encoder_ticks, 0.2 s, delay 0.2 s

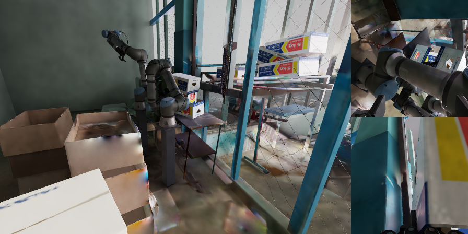R joints 1 -132 -135 -11 -41 104, 322 128 887, 74 9 67, 18 -98 -7, 6. L joints 31 -95 -53 -170 86 75, 5 593 1177, 47 -58 -66, 55 -40 74, 88. Camera -677 -1432 1173, 53 78 -34, 83 -56 0
2062,550,511,1926,1577,3235,6,2405,964,1450,118,3024,2898,88

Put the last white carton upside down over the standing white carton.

2057,493,525,1952,1575,3236,0,2405,964,1450,118,3024,2898,88
